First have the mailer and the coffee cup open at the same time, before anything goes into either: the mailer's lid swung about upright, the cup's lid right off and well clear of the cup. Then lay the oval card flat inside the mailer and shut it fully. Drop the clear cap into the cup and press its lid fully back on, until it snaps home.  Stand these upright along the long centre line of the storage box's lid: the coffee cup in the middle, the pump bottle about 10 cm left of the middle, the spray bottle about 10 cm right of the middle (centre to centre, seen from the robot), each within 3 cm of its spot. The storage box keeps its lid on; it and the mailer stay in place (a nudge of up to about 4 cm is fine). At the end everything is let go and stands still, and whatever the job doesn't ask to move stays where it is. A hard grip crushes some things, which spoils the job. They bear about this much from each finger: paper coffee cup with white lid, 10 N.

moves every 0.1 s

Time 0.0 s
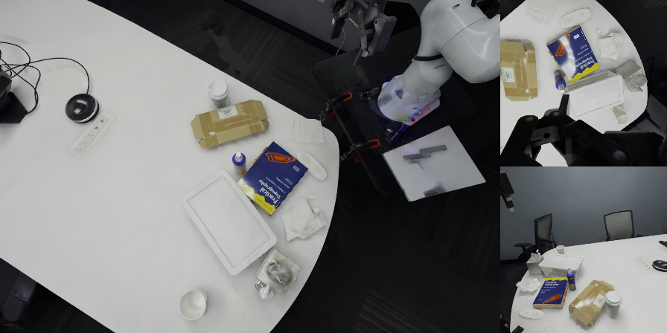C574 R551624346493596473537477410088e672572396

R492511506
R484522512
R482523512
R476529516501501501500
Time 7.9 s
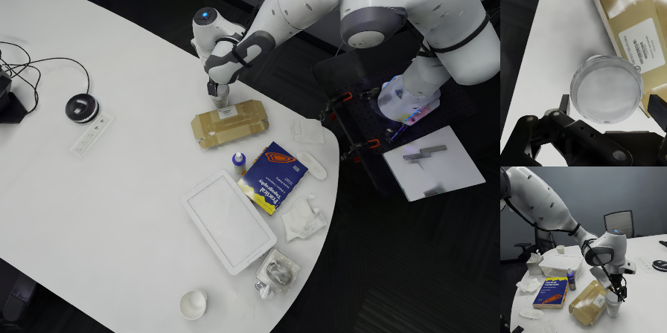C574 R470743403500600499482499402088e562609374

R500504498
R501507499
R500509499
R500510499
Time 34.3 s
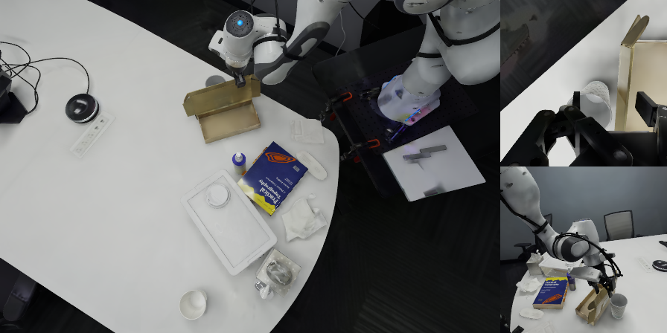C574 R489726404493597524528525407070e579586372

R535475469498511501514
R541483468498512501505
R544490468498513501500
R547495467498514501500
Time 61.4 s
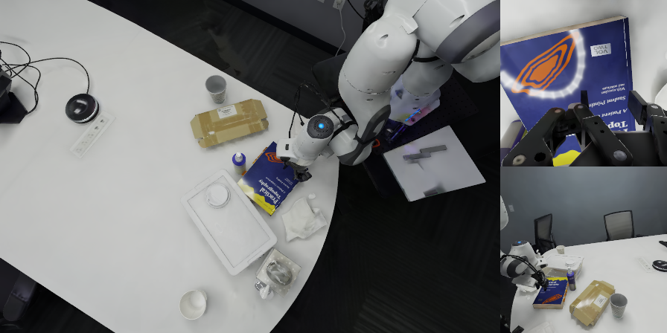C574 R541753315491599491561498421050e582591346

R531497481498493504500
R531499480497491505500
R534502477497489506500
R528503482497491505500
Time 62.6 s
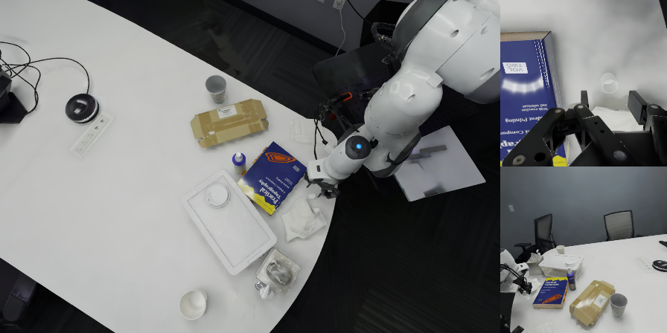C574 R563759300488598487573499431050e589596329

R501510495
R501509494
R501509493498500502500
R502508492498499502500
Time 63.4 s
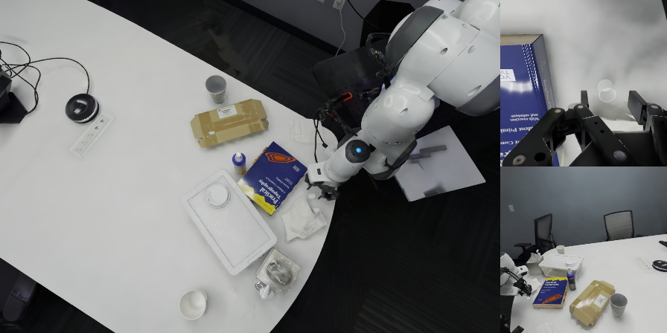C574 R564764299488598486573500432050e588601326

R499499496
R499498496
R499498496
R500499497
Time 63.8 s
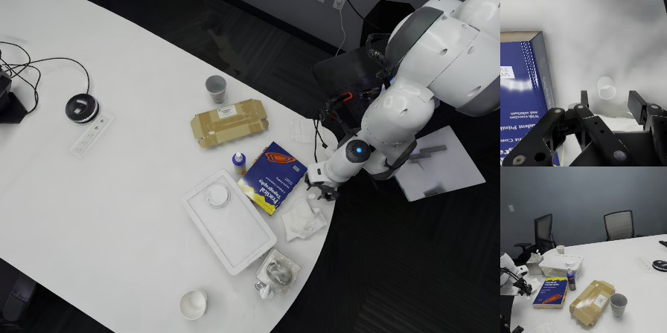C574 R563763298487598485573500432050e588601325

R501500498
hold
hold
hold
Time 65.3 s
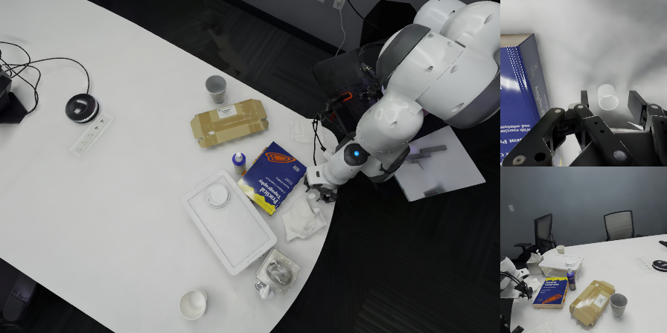C574 R563770297486598485573500432050e586608322

R497511497
R498509497
R498506497
R498503498
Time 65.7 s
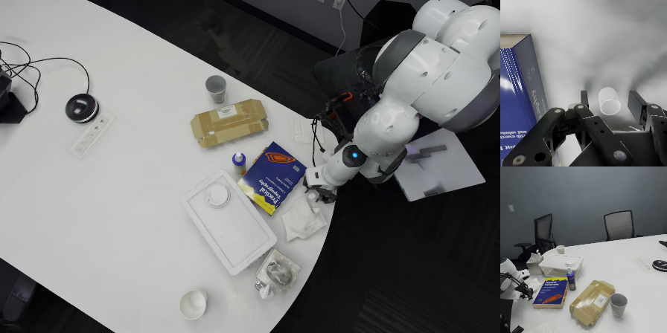C574 R563772297486598485573500432050e585610322

R499502498
R499501498
R499501499
R499501499500500500460
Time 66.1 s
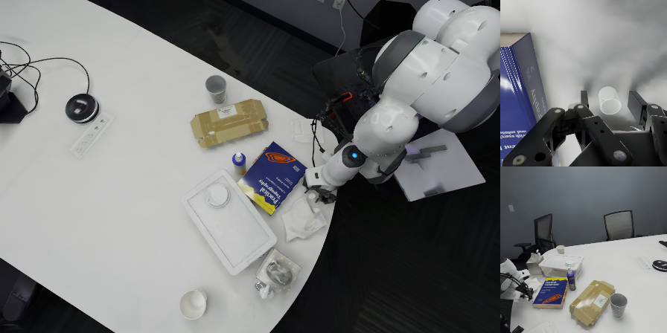C574 R563772297486598485573500432048e585610321

R500501499500500500460
R500501499500500500461
R500501500500499500470
R500500500500499500480
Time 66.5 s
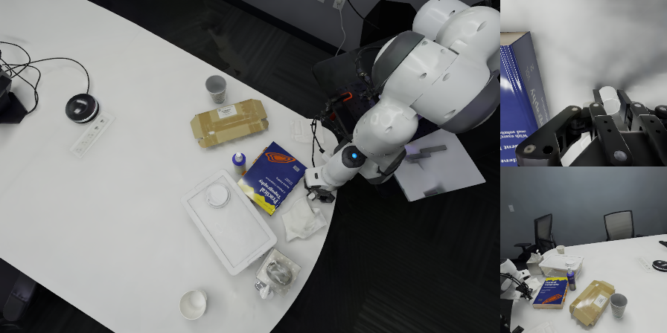C574 R563772296486598485573500432023e585610321

R501500500500499500484
R501500500500499500484
R500500500500499500484
R500487504
R499474508
R494463516
R489453524500500500490
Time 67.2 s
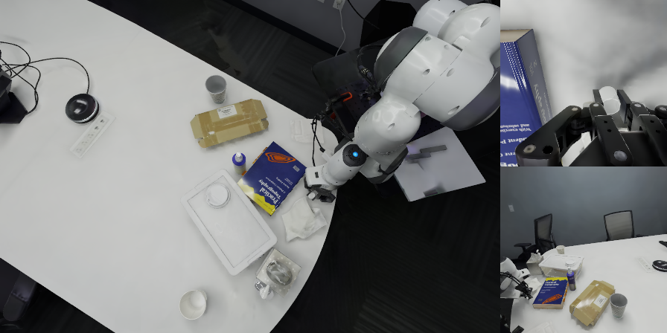C574 R562769297485598484572500431023e585607324

R479443537501506498490
R471437548502511496490
R465436557503513494490
R476450546502509495490
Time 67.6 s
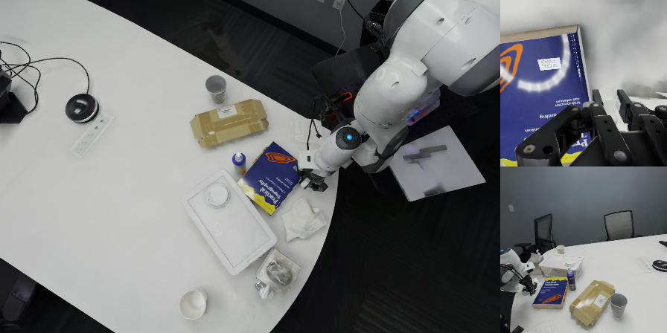C574 R551756307484598486564499423023e585595335

R476452547502509495490
R481461544502507495490
R481466542502507495490
R480469541502506495490
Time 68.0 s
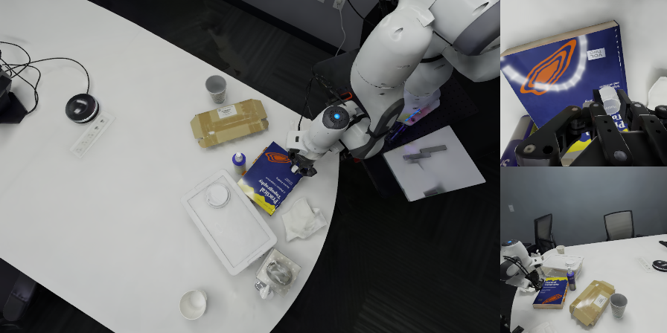C574 R542746319485598488556499417023e586586348

R486474533502504496490
R485477532502504496490
R483479533501504496490
R479480536501505496490
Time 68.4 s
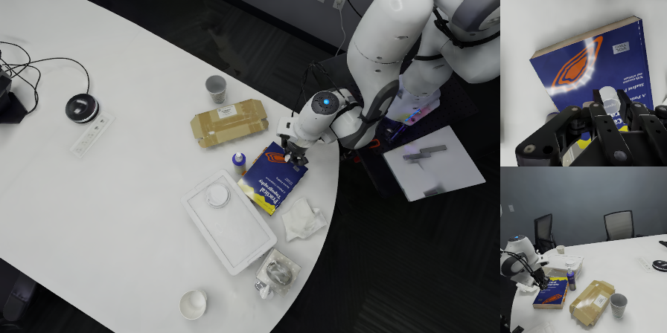C574 R536742328486598490549498413023e586582357

R481482533502503496490
R479484535502504496490
R478485534502506496490
R475485537502507496490
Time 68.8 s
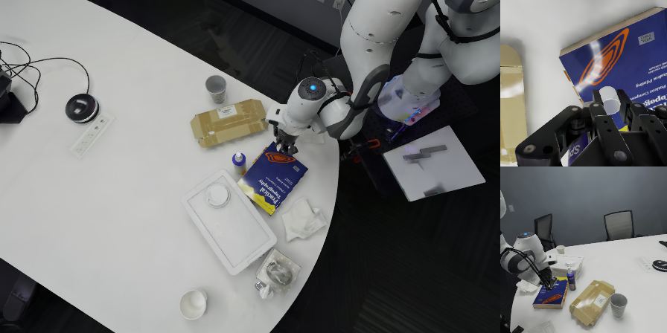C574 R528739337487599491541497409023e586580364

R479487532502505496490
R478488533502505496490
R477489534501506496490
R474489537501507496490
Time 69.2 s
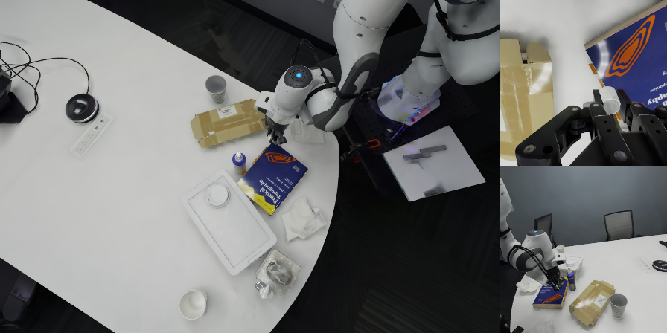C574 R520737347488599493534497406023e585580369

R479490531501505496490
R478492532501505496490
R477494532501505495490
R474495535501506495490
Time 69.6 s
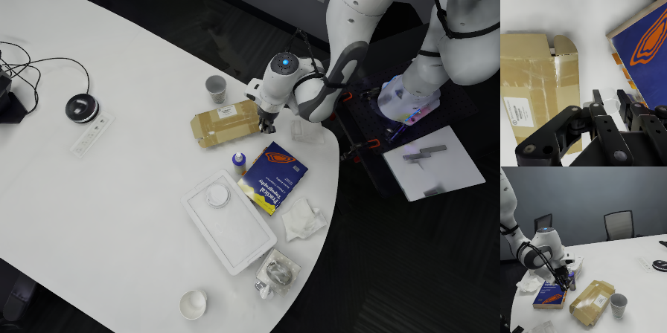C574 R512735356489599495526498404023e584580373

R478497530501505496490
R476498533501505496490
R475499535501506495490
R472499539501506495490
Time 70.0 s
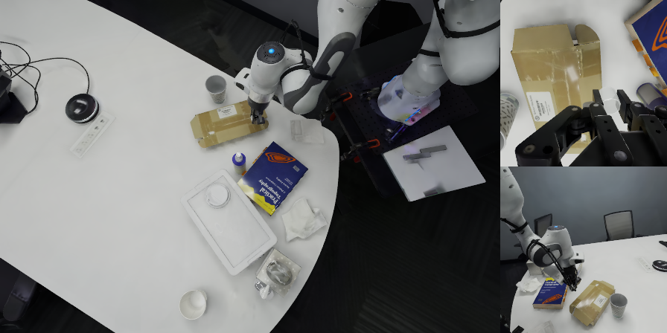C574 R505734365490599496519498402023e583582376

R476499534501505496490
R475499535500505496490
R475499536500506495490
R471499539500506495490
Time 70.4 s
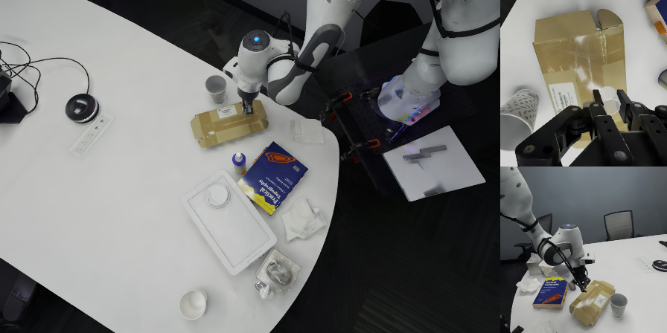C574 R497733374492600497511498401023e580585379

R476499534501505496490
R475499534501505496490
R475500535500507495490
R471499538500508495490
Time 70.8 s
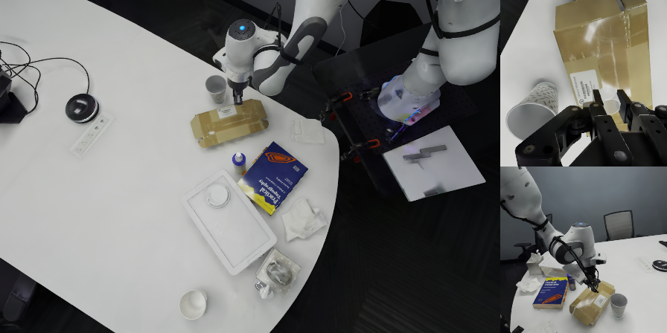C574 R489733383493600498504498400023e577588381

R475499533500507495490
R474501535500510495490
R474502535501513494490
R471503538501516494490
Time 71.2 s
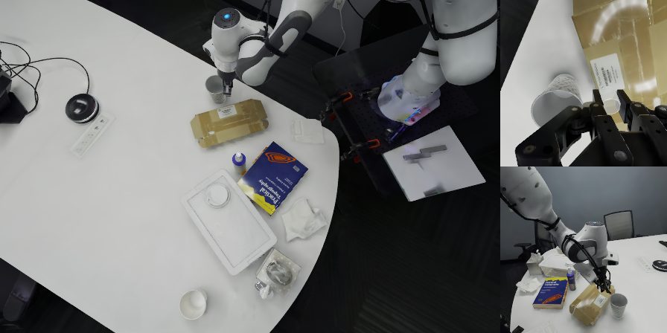C574 R481733393495600499494499400023e573593383

R478503529501512495490
R477506529500509496490
R479509528500506496490
R479510529500505496490
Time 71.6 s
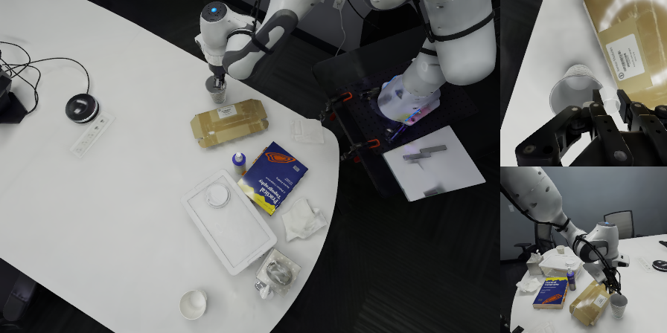C574 R474735400497600500486499401023e569598385

R481509528500504496490
R486507522500504497490
R490508517500503497490
R494509513499503497490
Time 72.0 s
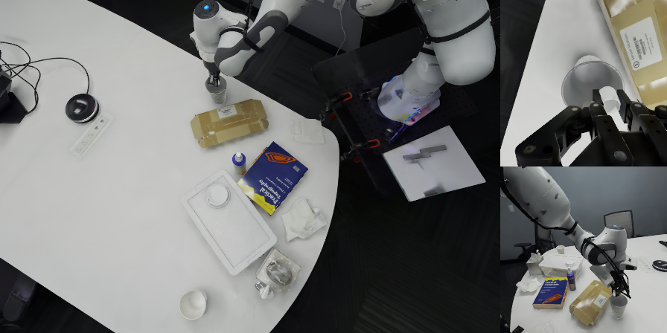C574 R469738405497600500484500401023e566604386

R496509511499503497490
R498508511500502497490
R499507511500502497490
R499506511500502497490
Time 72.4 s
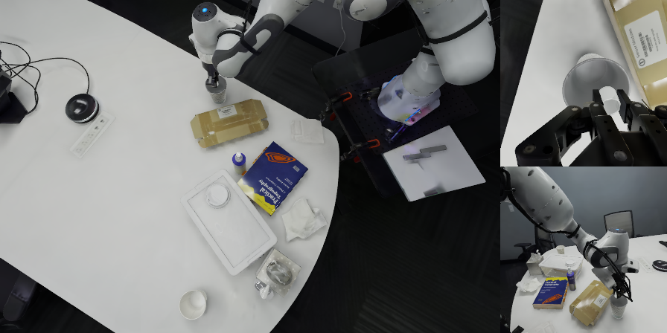C574 R468741406497600500483500401023e564607387

R499506511500503497490
R500505511500503497490
R501502509500502497490
R502500508500502497490
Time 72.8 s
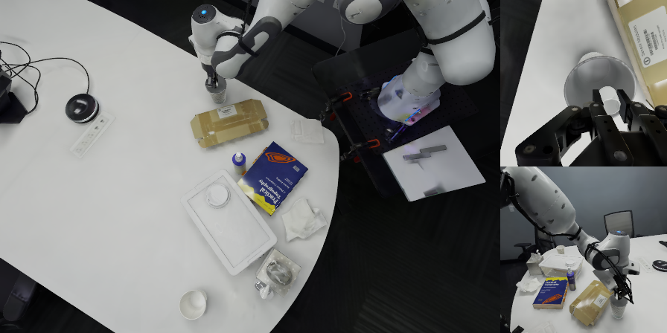C574 R467743407497600500482500402023e563610387

R502497507499502497490
R503496507499502497490
R503496507499502497490
R504497507500502497490
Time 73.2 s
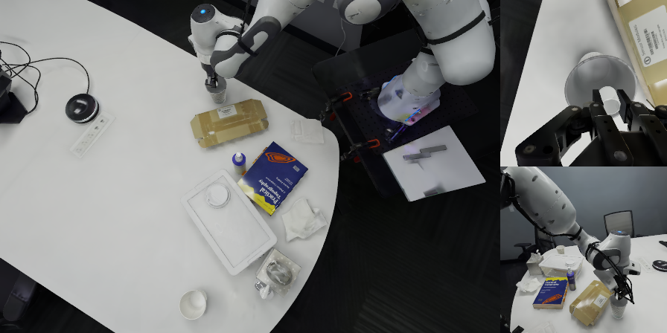C574 R467743408498600500482500402023e563610388

R503497506500501497490
R502498504
R501499502
hold
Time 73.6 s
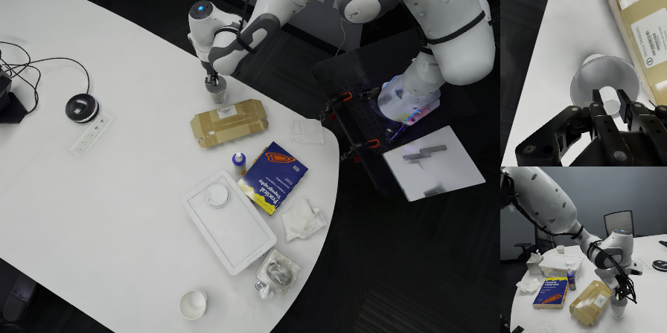C574 R467742409500600500481500402023e563610388

hold
hold
hold
hold
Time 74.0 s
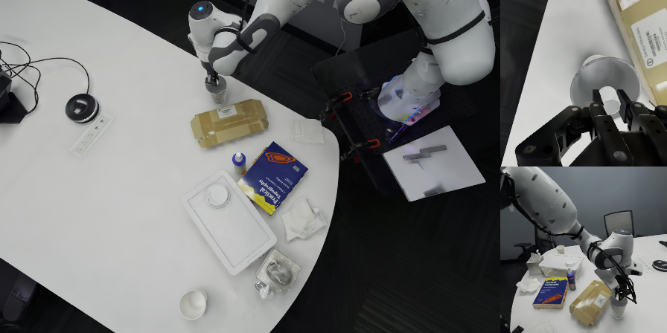C574 R468743409501600500481500402023e563610388

hold
hold
R500500500500500500521
R500500500500500500521
R500500500500500500521
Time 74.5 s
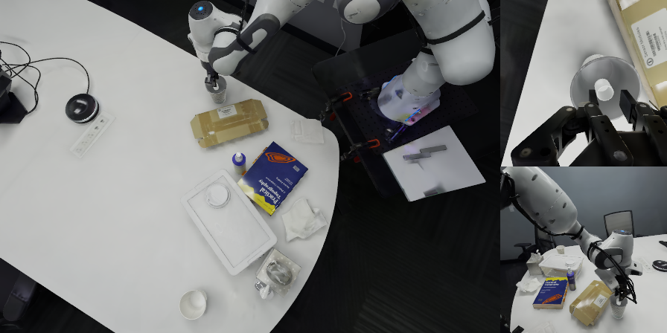C574 R468743409501600500481500402036e563610388

R500500500500500500512
hold
hold
hold
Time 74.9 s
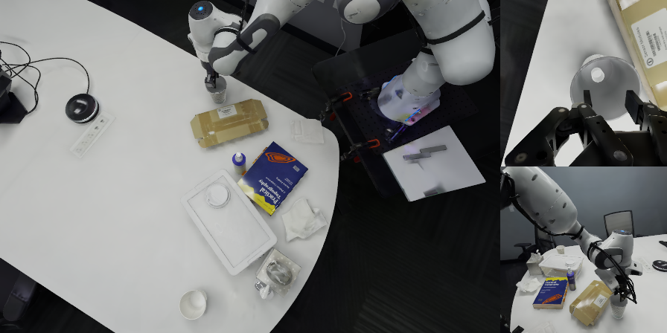C574 R467743409501600500481500402044e563610388

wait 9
R501491493
R501482485500498500500
R502478471
R505475459500497500500
R508478459
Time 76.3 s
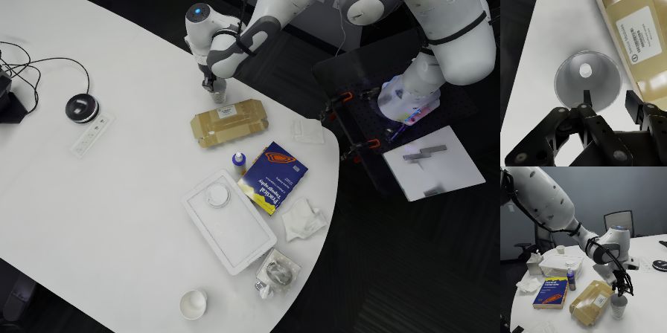C574 R465739402500600500483499402044e563609385

R512481456500494499540
R515485455500491499540
R516486453501488499540
R515488466501490499531
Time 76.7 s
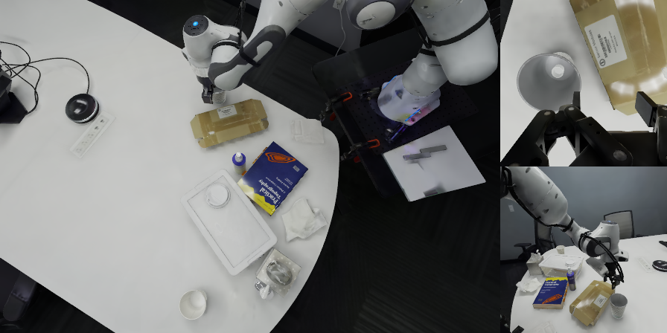C574 R466737389500600500490500400070e564606380

R514489465500491500522
R514490463500491500514
R514490458500490500505
R513491467500492500500
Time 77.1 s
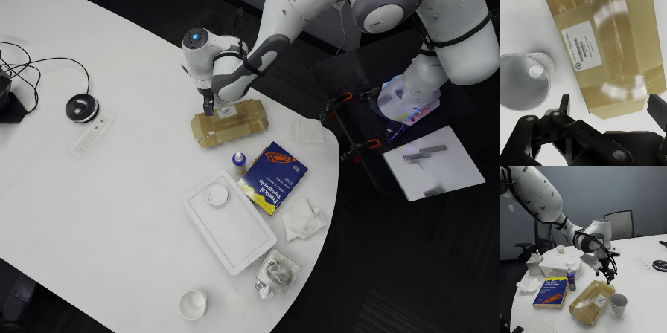C574 R467736377501600500498500400087e565604376

R512490464500492500500
R512490462500492501500
R512490457501492501500
R512491467501493501500
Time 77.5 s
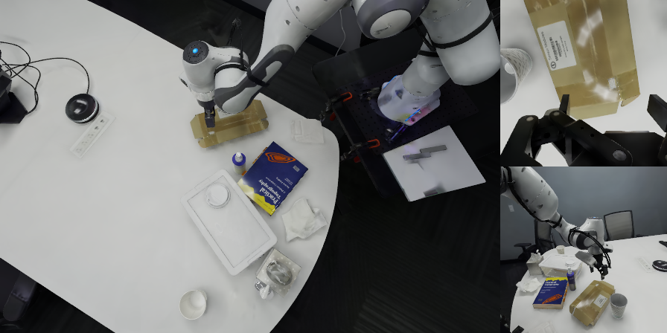C574 R467735366501600500505500400087e566603372

R512491465501494501500
R511491463500493501500
R511491458500493501500
R510491467500494500500
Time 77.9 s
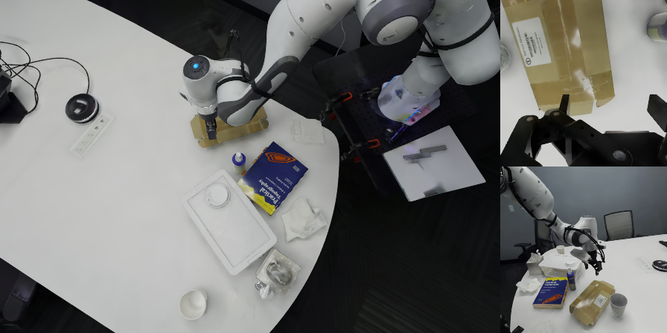C574 R468735354501600499511499401087e566603368

R510491465501494500500
R509491463501494500500
R509491458501493500500
R508491467500494500500
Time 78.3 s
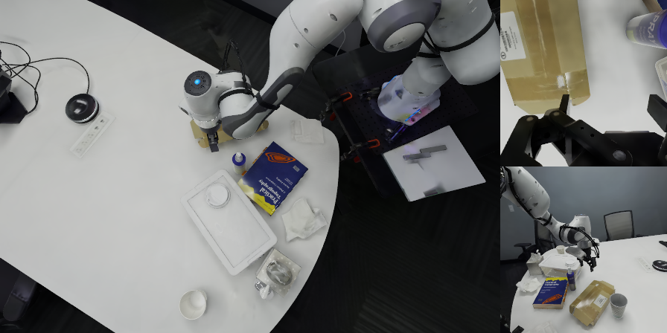C574 R470734343500600500517500401087e567603363

R507492465500494500500
R506492464501494500500
R506492458501493500500
R505494467501495500500
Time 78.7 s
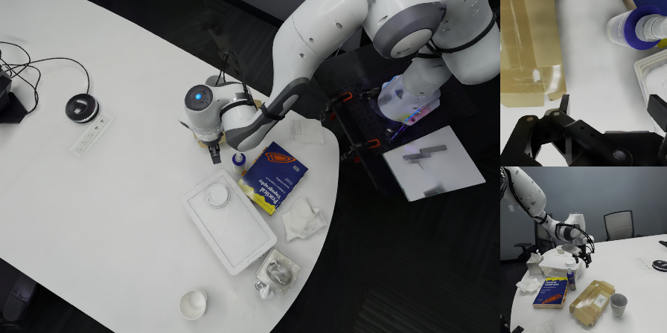C574 R471732332500600500523500403087e568603359

R505496464501494500500
R504498463501493500500
R503499457500492500500
R502500466500493500500
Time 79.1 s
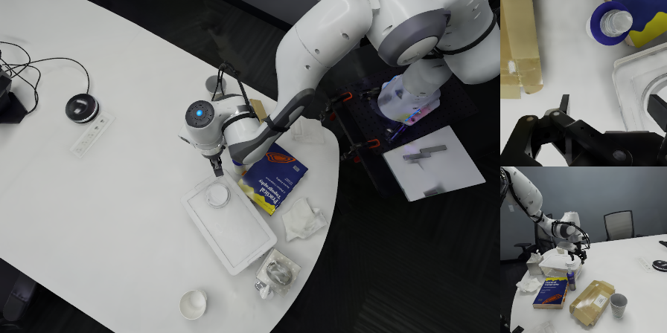C574 R472731320500600500529500404087e568604355

R502502464500491500500
R501503462501489500500
R501503456501487500500
R501503465501489500500
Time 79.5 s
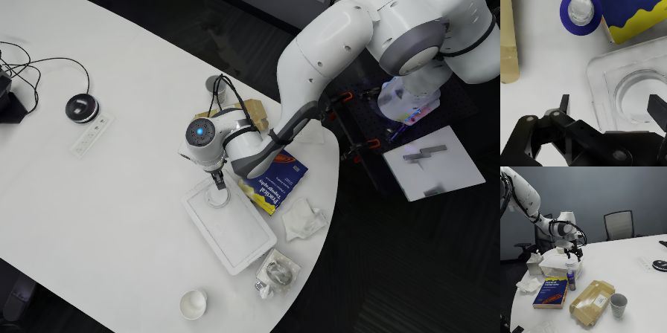C574 R473731309500600500537500407087e568606351

R500506466500491500500
R500508469500493500500
R499509470500494500500
R499508472500495500500
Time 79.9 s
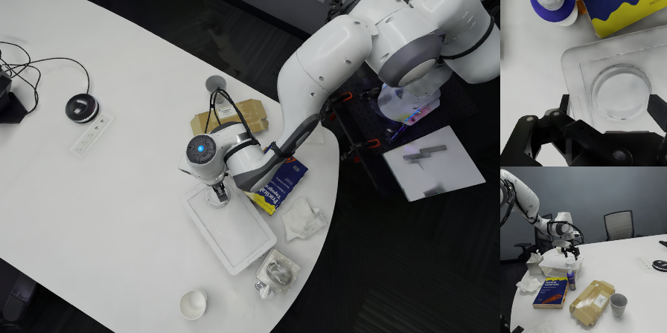C574 R474733300500600500541500409087e568610347

R499507478500496500500
R499508483500497500500
R499509488
R499510490
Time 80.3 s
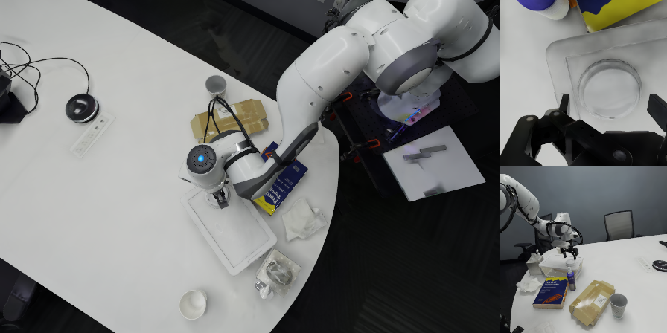C574 R473736296500600500543500410087e567613345

R500510491500498500500
R500509490
R500508490500497500500
R500508490
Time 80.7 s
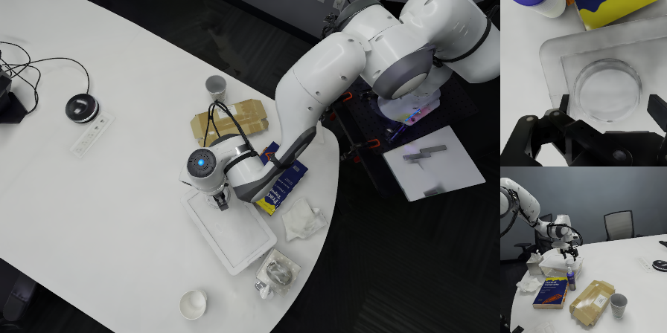C574 R473738295501600500543500410087e566616344

R500506492
R500503493
R500501495
R500500495
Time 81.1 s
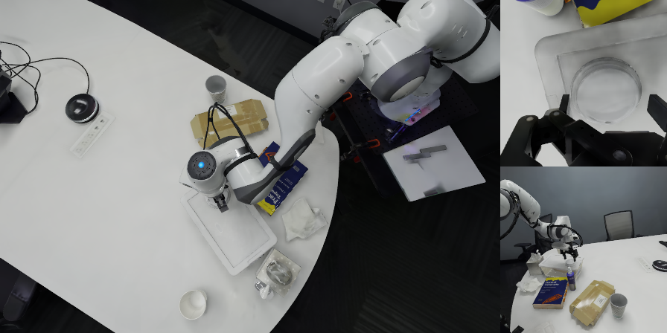C574 R473740294500600500544500410087e566617344

R501499496
R501500496
R502500497
R501500498
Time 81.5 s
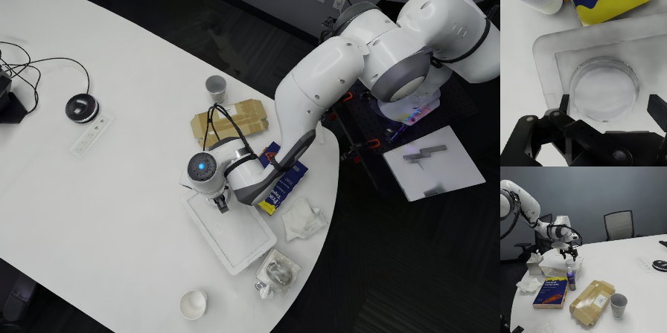C574 R473739293500600500545500411087e566618344

hold
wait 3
R500505500
R499509500
R499511500
